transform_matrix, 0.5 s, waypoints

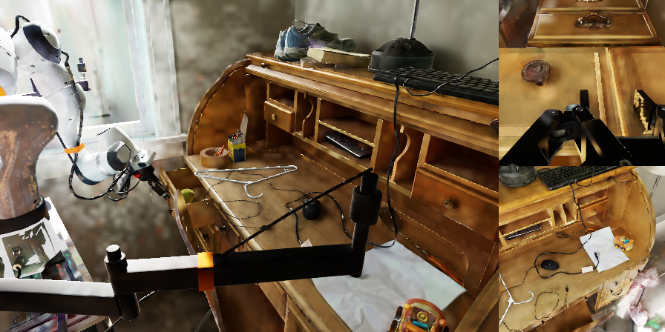R 477 272 97, 50 -12 -86, 23 97 -1, 50. Camera 11 -854 751, 57 71 -41, 78 -62 0
matrix: -0.837 0.232 0.496 0.477 0.196 0.973 -0.125 0.272 -0.512 -0.007 -0.859 0.097; gripper: 0.050

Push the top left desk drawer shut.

matrix: -0.790 0.209 0.576 0.565 0.169 0.978 -0.124 0.261 -0.589 -0.001 -0.808 0.086
